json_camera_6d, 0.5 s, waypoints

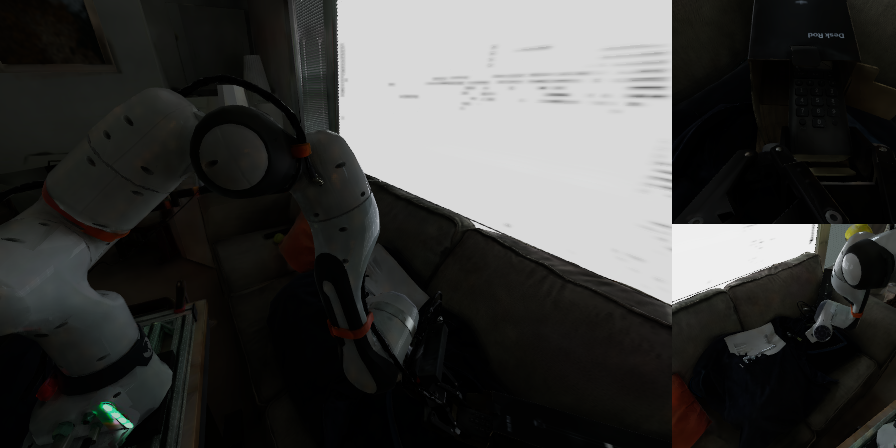R 269 410 569, 75 66 -6, -43 41 -80, 52. Camera 969, -2 -89 -46
{"arm": {"position": [0.269, 0.410, 0.569], "rotation": [0.502, -0.630, -0.593, -0.428, 0.415, -0.803], "gripper": 0.052}}

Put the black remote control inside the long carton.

{"arm": {"position": [0.268, 0.407, 0.570], "rotation": [0.505, -0.626, -0.595, -0.429, 0.415, -0.802], "gripper": 0.012}}
